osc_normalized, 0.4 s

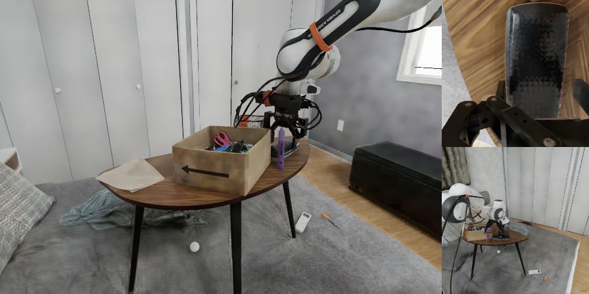R 640 14 34, 7 2 -100, 94 34 7, 77. Camera 32 614 304, 82 -49 -31, -52 -85 -3

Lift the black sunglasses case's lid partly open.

[-0.003, 0.000, 0.001, 0.000, 0.000, 0.000, -0.75]
